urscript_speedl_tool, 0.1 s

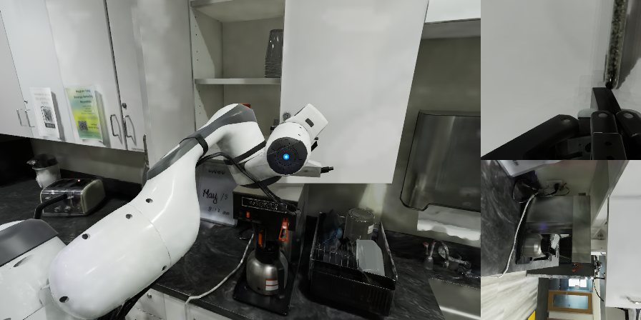R 164 125 734, 25 3 97, -97 2 25, 0. Camera 778, 0 30 96, 100 0 0

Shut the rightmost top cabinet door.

speedl(in_tool([-0.003, 0.032, 0.139, -0.02, 0.02, 0.01]), a=5)
rq_move(255)
